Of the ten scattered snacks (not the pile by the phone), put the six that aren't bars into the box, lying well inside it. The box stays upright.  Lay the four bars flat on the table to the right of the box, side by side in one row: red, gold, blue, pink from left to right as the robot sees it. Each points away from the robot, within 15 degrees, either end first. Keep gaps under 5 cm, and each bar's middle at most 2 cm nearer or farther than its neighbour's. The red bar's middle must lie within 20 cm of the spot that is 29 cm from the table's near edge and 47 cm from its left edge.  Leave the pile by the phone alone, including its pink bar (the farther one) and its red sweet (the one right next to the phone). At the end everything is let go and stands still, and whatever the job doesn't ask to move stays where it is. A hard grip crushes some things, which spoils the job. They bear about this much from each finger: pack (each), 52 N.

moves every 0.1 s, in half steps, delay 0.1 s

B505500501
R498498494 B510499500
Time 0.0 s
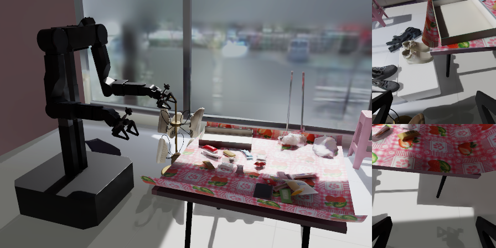C520 R432656634574556463466484407099e322630668 L480653761582552478466514407099e372630807

R498498494 B515499500
R498498494 B518499500
R498498494 B520498500
R498498494 B520498500
R498498494 B520497500
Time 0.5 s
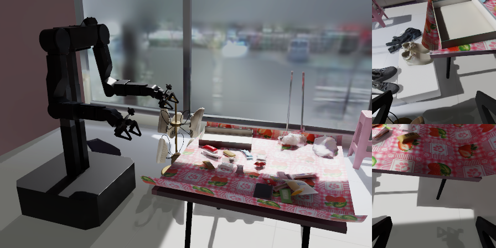C520 R437656632574556463466484407099e325630667 L484653759582552478466514407099e375630806

R501498496 B520497500
B520497500
B520497500
B520497500
B520498500
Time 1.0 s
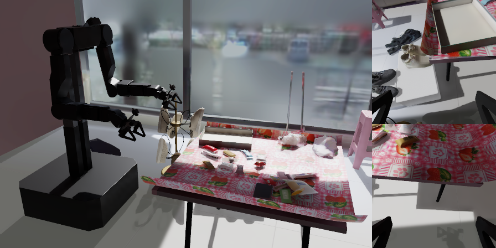C520 R442656629574556463466484407099e331630664 L490653757582552478466514407099e381630803

B520498500
B520498500
B520497500
B520497500
B520497500
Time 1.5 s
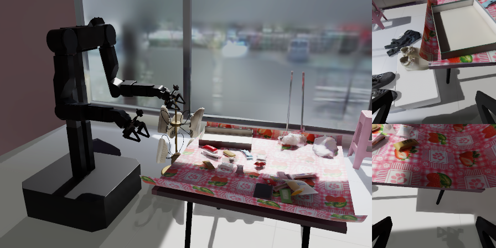C520 R448656627574556463466484407099e336630662 L496653754582552478466514407099e387630801

B520497500
B520497500
B520497500
B521497500
B521498500
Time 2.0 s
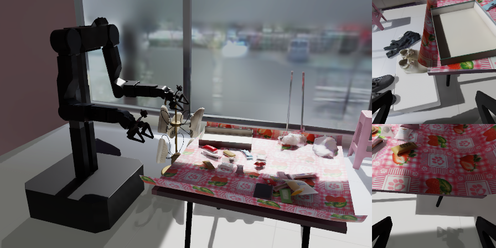C520 R454656624574556463466484407099e342630659 L501653752582552478466514407099e392630798

B521498500
B520498500
B520497500
B520497500
B520497500
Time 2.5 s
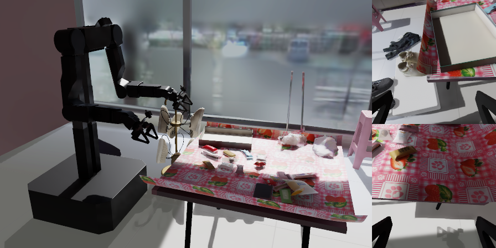C520 R460656622574556463466484407099e348630657 L507653749582552478466514407099e398630796

B520497500
B520497500
B520497500
B520498500
B520498500
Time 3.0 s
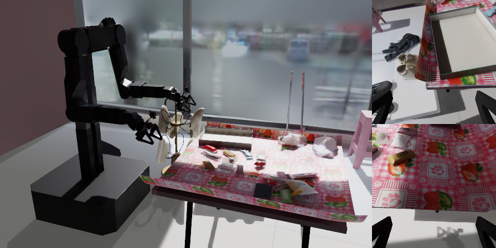C520 R466656619574556463466484407099e354630654 L513653747582552478466514407099e404630793

B520498500
B520497500
B520497500
B520497500
B520497500
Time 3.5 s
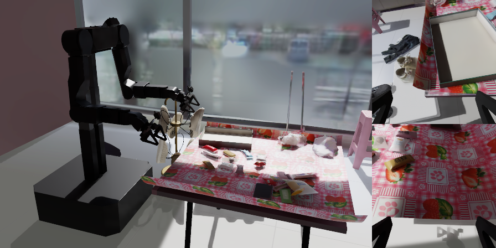C520 R471656617574556463466484408099e359630652 L518653744582552478466514407099e409630790

B520497500
B520497500
B520498500
B520498500
B521498500
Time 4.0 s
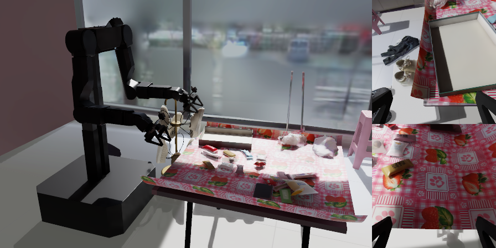C520 R477656614574556463466484408099e365630649 L524653742582552478466514407099e415630788

B521497500
B521497500
B520497500
B520497500
B520497500
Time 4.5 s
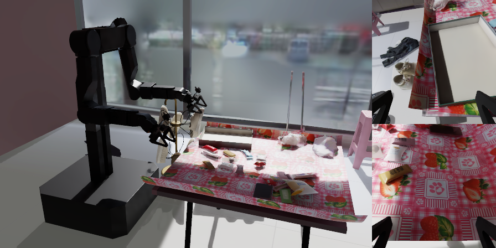C520 R482656612574556463466484408099e371630647 L530653739582552478466514407099e421630785

B520497500
B520498500
B520498500
B520498500
B520497500
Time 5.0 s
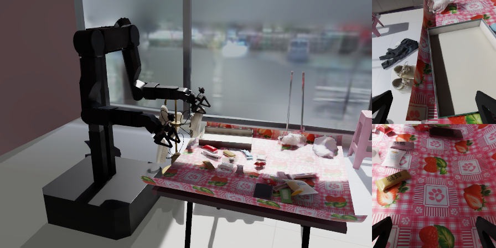C520 R489656609574556463466484408099e377630644 L536653737582552478466514407099e427630783

B520497500
B520497500
B520497500
B520497500
B520497500
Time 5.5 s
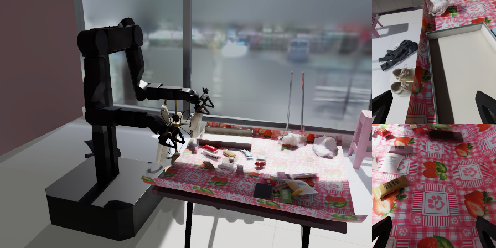C520 R494656607574556463466484408099e382630642 L541653734582552478466514407099e432630780

B520497500
B520498500
B520498500
B520498500
B520497500
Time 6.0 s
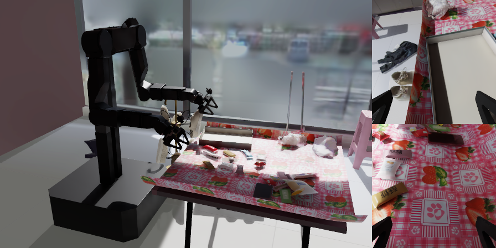C520 R500656604574556463466484408099e388630639 L547653732582552478466514407099e438630778

B520497500
B521497500
B521497500
B521497500
B520497500
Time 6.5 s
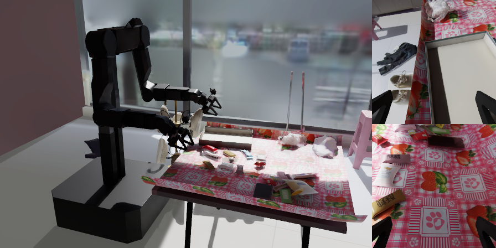C520 R505656602574556463466484408099e393630637 L552653729582552478466514407099e444630775

B520498500
B520498500
B520498500
B520497500
B520497500
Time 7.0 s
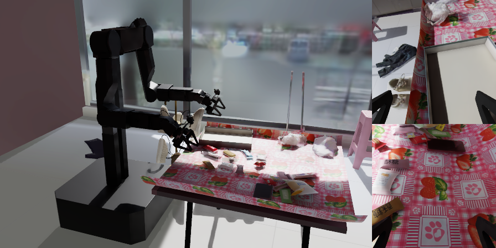C520 R511656599574556463466484408099e399630634 L558653727582552478466514407099e449630773

B520497500
B520497500
B520497500
B520497500
B520498500
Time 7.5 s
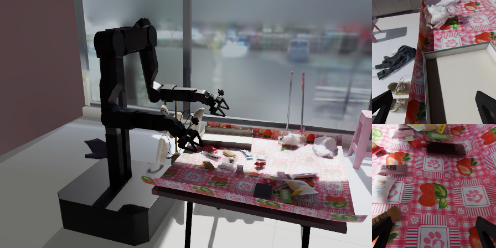C520 R516656597574556463466484408099e405630631 L564653724582552478466514407099e455630770

B520498500
B520498500
B520497500
B520497500
B520497500
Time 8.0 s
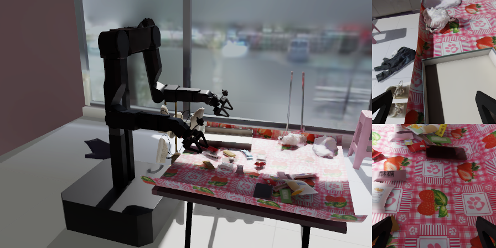C520 R523656594574556463466484408099e411630629 L570653721582552478466514407099e461630768

B520497500
B520497500
B520497500
B520498500
B520498500
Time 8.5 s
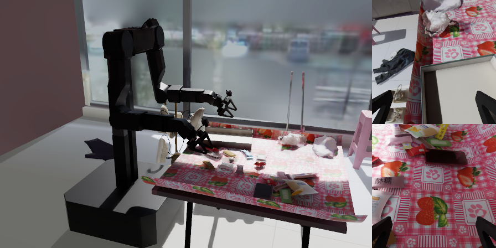C520 R528656592574556463466484408099e416630626 L575653719582552478466514407099e466630765

B521498500
B521497500
B521497500
B520497500
B520497500
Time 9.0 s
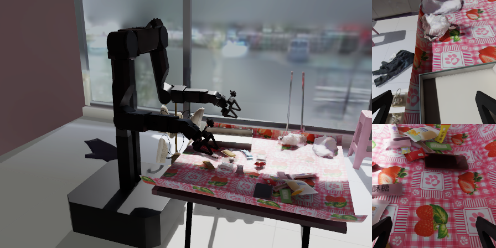C520 R534656589574556463466484408099e422630624 L581653717582552478466514407099e472630763

B520497500
B520497500
B520498500
B520498500
B520498500
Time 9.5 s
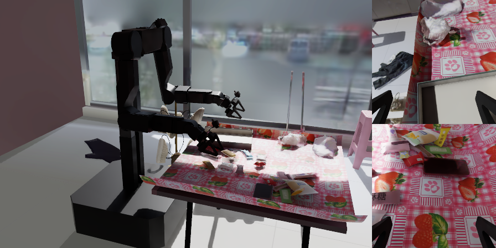C520 R539656587574556463466484408099e427630621 L587653714582552478466514407099e478630760

B520497500
B520497500
B520497500
B520497500
B520497500
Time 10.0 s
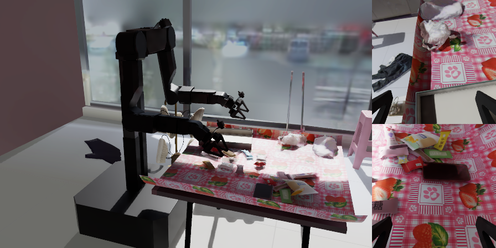C520 R545656584574556463466484408099e434630619 L593653711582552478466514407099e484630757

B520497500
B520498500
B520498500
B520498500
B521497500
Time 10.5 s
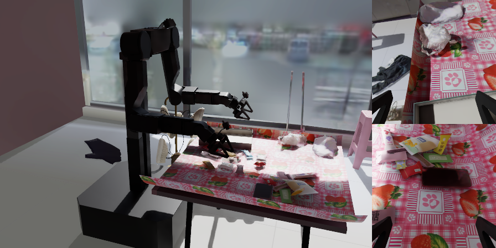C520 R550656582574556463466484408099e439630616 L598653709582552478466514407099e489630755

B521497500
B521497500
B520497500
B520497500
B520497500
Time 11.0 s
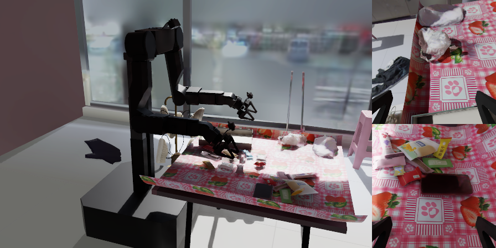C520 R557656579574556463466484408099e445630614 L604653706582552478466514407099e495630752

B520497500
B520498500
B520498500
B520498500
B520497500
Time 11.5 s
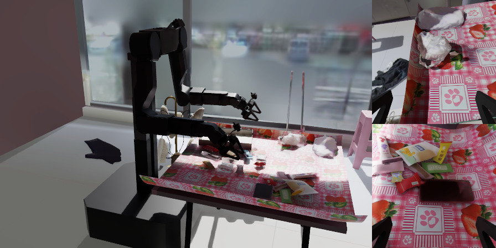C520 R562656577574556463466484408099e450630611 L609653704582552478466514407099e500630750

B520497500
B520497500
B520497500
B520497500
B520497500
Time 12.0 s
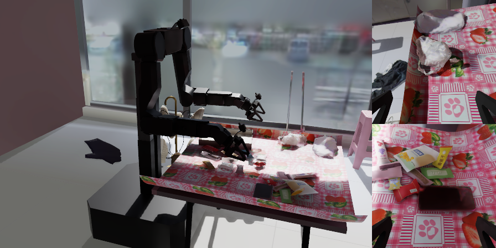C520 R568656574574556463466484408099e456630609 L615653701582552478466514407099e506630748

B520498500
B520498500
B515498500
B510498500
B506498500
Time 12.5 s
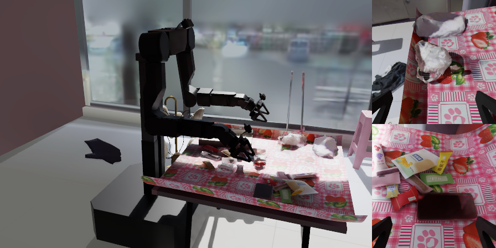C520 R573656572574556463466484408099e461630607 L620653699582552478466514407099e511630746

hold
hold
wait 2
R506506517506488511495 L482502510503508514500
R512512534509478520495 L467504522508516529500
R522508539507476521492 L465492544514516527500
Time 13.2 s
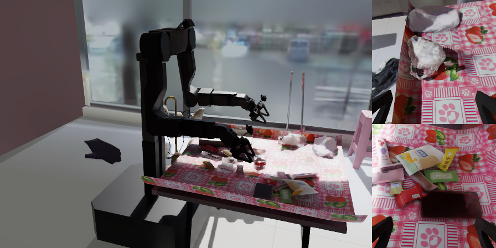C520 R574658575572563471474485405094e463629605 L616655698573563473458510410099e512629748

R527512548508474523492 L462492554513516525500
R529520558509472525492 L453500546514516527500
R525522553507474525492 L453502546516516526500
R524522551505474526492 L454498546516516526500
R525522553503474527492 L458500549517516526500
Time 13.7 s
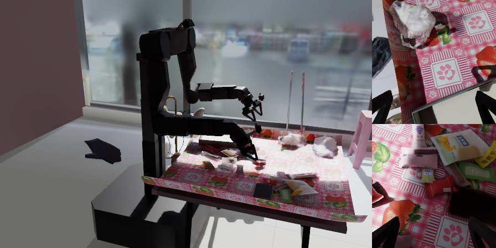C520 R580663589560579492501489401078e473627600 L605656707548583472441507419099e514625760

R525522553503474527492 L457500547519516525500
R524524557503474527492 L454502546520518527500
R524526557501474527492 L453502540519518525500
R528526567501474527492 L453504540523518524500
R528526569499474528493 L448506533522520526500e526458557
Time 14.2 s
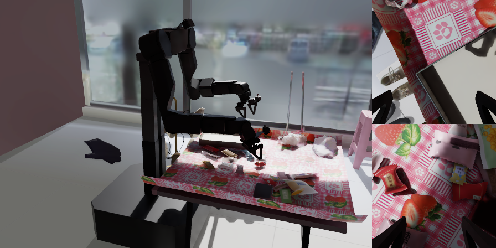C520 R585668601539592503526492404062e488622597 L593657718521596482429503430099e518618770

R525526565499472528500 L451506534524520526500e534450562
R523532560497474527500 L459504542531524521500
R518536551496478525500 L470498523521520518500
R509530539496484518500 L486494509514514510500e563434546
R502530525495486517500 L505488513511508500500e547448532
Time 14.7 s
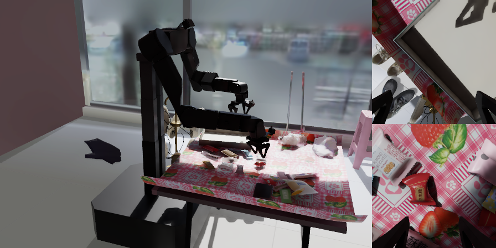C520 R591674615520598507546497411058e505616600 L582660725499600499420499440099e525608781

R500530517495486517500 L504490501504506499500
R503528516494488515500 L502492493
R506520517496488512500 L502494493e526470514
R501516515497492510500 L504492492e531462517
R499516509496492508500 L507488508505504496500
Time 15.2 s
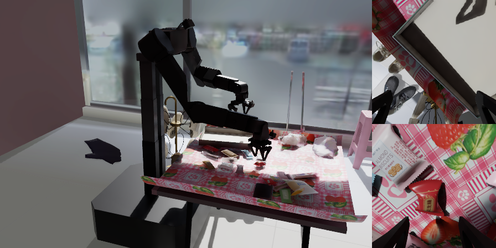C520 R592679618508600505555499416058e514611602 L582659725499600500418499443099e532601785

R496516508495490510500 L506494498
R498516507493488511500 L500498494e527468512
R503514508495488510500 L500500494e532460514
R500512506497492510500 L499496509
R496508501496496506500 L501500508
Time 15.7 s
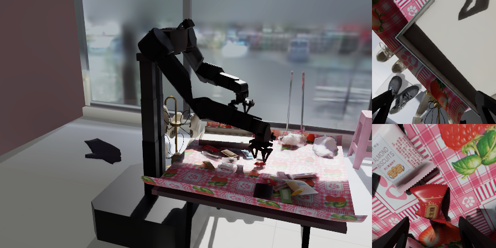C520 R592682618501600502562501421058e520607603 L583658725500600501418500442099e536596787

R495506504 L497502497
R496504506 L497502497
R496504506 Le512484504
R496504508 Le510484505
R498502505 L504496505
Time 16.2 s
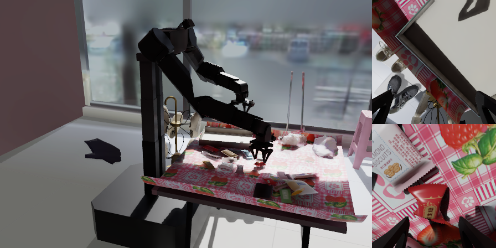C520 R592683618501600500562500422058e521606603 L583658725500600501419501442099e537595788

R498502505
hold
hold
hold
hold
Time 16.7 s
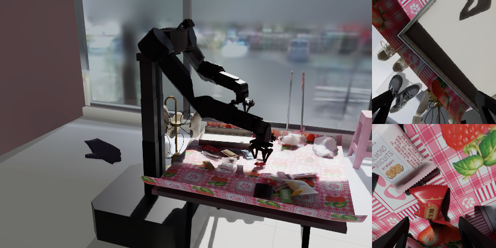C520 R592683618501600500562500422058e521606603 L582659725500600500419500442099e538594788

hold
hold
hold
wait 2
R501510504
R504520505
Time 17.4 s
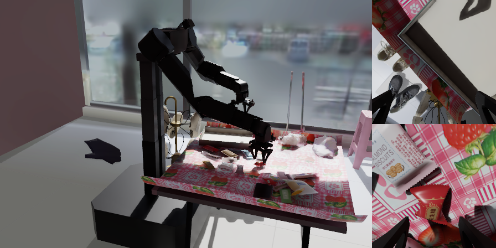C520 R592684619501600501563500422058e522606604 L583658725500600500419500442099e538594788

R501516502
R507506495
R513502489
R509504490
R506506494
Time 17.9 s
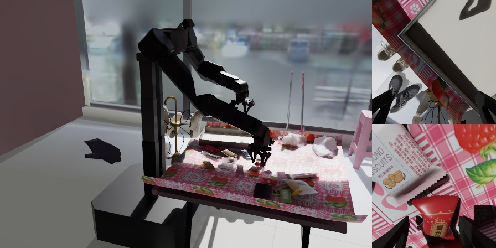C520 R591689620500600501563501422058e525604606 L583658725500600500419500442099e538594788

R506506494
R508500493
R510496492
R508498493500502500495e520478502
R506498492500502500495
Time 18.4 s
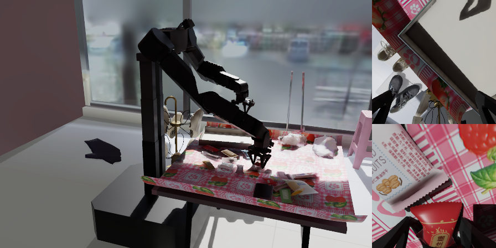C520 R591691620500600501563500422054e528601607 L583658725500600500419500442099e538594788

R503498490498502501492
R502498493498502501492
R501498496501502502492
R502498493501502502492
R500498494501502502492
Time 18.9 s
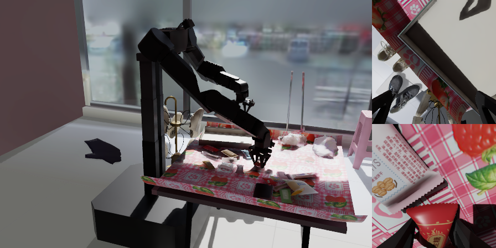C520 R592691620500600501562500422040e529600607 L583658725500600500419500442099e538594788

R499498496500500500492e497500499
R502496499499500498492
R503498501501500497492
R500500500502500499492
R499500496500502500492
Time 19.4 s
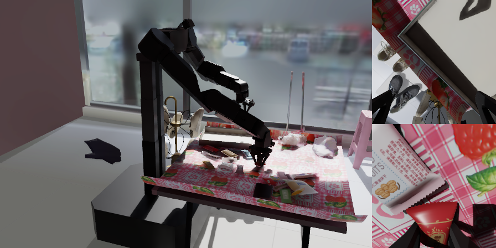C520 R592691621500600501563500422028e529599608 L583658725500600500419500442099e538594788

R501498496500502500495
R501498496500500500495
R499500496500500500506
R501498497
hold
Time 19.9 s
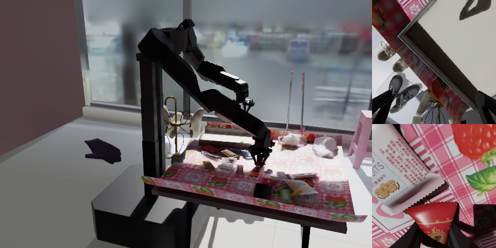C520 R592691620500600501563501422028e529600607 L583658725500600500419500442099e538594788

hold
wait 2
R499480498
R500462500
R507444508504494494500
R510430518506490494500
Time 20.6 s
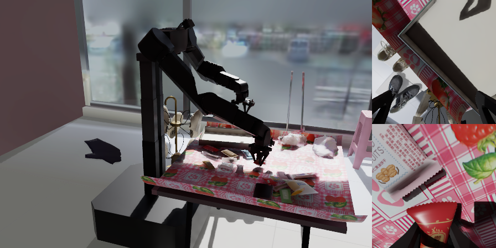C520 R589686619496600500564502423028e523604604 L583658725500600500419500442099e538594788

R504426543507484489500
R487430566507478489500
R472460584509478490500
R471480582507482491500
R476486570506484494500
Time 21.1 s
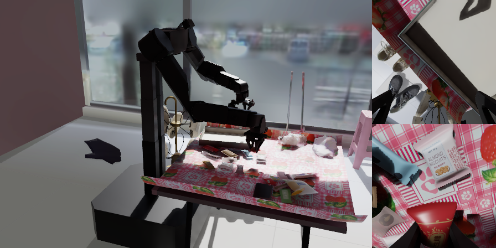C520 R584675630500600503574502433028e513613604 L583658725500600500419500442099e538594788

R476488572507484495500e481516513
R472492578505482496500e486514513
R471494569502482495500
R467496571505484496500
R466496580507482495500
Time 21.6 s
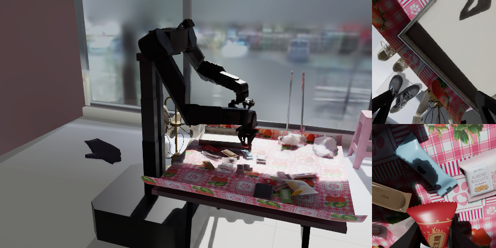C520 R576675644501600506582503444028e508617606 L583658725500600500419500442099e538594788

R471492582507482495500
R469492583505482496500e495506517
R470492578505482496500e498504511
R469492568502482495500
R469494568504484494500
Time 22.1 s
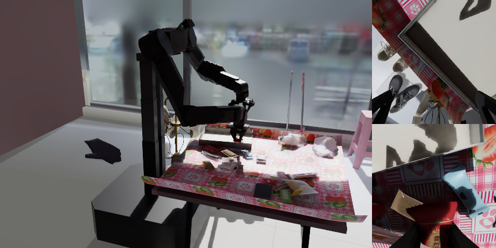C520 R568674660502599510590503456028e505620610 L583658725500600500419500442099e538594788

R464496578506482494500
R469492581507482495500e504502518
R468490579505484496500e510498516
R470492572502482495500
R477488567504482492500
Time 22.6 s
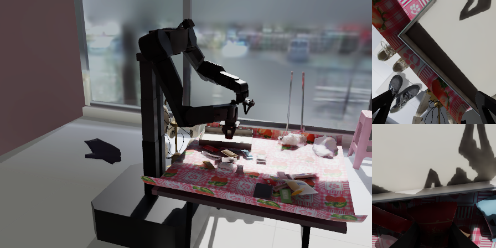C520 R559675675503599513595502469028e504622614 L583658725500600500419500442099e538594788

R473498575506482494500
R466510578506480494500
R470512559503484497500e513496519
R479522543503484497500e520490510
R494532525502482495500
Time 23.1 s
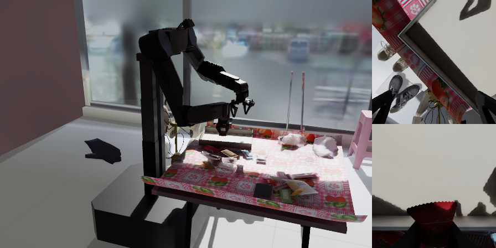C520 R551678691504598520599499484028e504622618 L583658725500600500419500442099e538594788

R505532509498488494500
R508516506497494497500
R507510508
R512510511501496496500
R513512506
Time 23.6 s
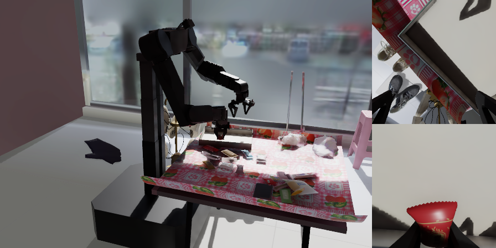C520 R550684692505598520599497489028e506621619 L583658725500600500419500442099e538594788

R511510502
R514506504e522486503
R513506506e525486504
R514506504
R511508502
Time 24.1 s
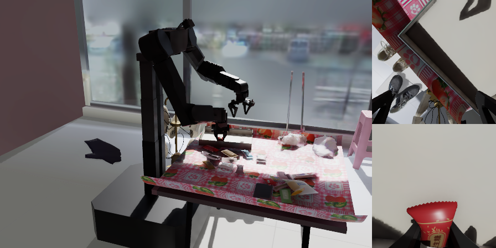C520 R550688692505598520599497490028e508620619 L583658725500600500419500442099e538594788

R510502503499498498515
R511494507499498498515
R513492506499498496510
R515492507
R515492507
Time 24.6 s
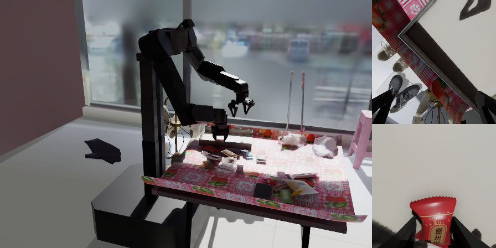C520 R550690692504598520600497490042e509620619 L583658725500600500419500442099e538594788

R515490507
R510492505
R504496501
hold
hold
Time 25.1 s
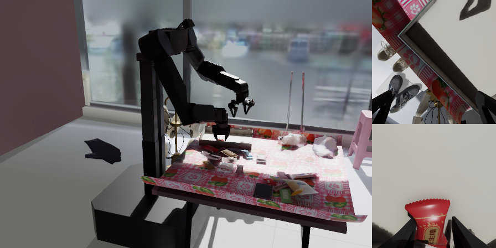C520 R551689692506598520600496491042e510619620 L583658725500600500419500442099e538594788

R502480499
R503460501
R501438504503494501500
R503426501502488499500 Le521474505
R506432475501486497500 Le526468508
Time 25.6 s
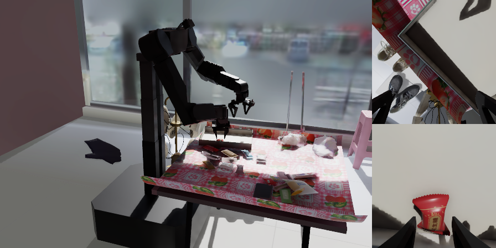C520 R551679693503598517600497497042e510619618 L582659724499600499419499441099e538593788

R500442451501486497500 L503496509
R499460441497492499500
R495476438498492501500e506478437 L493504481498500501495
R492484435500488500500e506472432 L488506472498500501495e524490490
R493492420495486498500 L486508460496500501494e528492484
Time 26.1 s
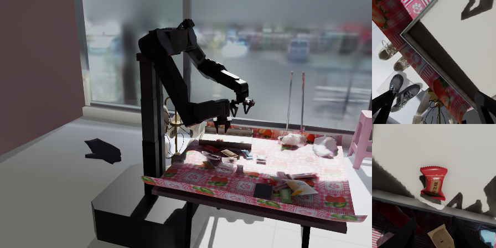C520 R551670681502599516600496508042e511615607 L583659725501600501420501441094e541591788

R488498422498490501500 L482506455498504501492
R482498430499488503500 L483510451498502501492
R486496431498488501500 L477512440496504501494
R492496427497488499500 L476512432496502501492e530514460
R489498425496488499500 L475512428498502501492e536512456
